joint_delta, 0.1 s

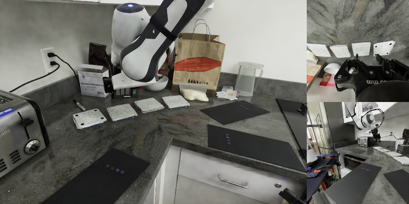R joints 11 35 9 -105 -35 161 43, 695 255 137, 41 3 -91, -7 100 0, 70. Camera 42 357 447, 84 -30 -46, -33 -95 3

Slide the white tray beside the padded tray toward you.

R519537478546477521513500
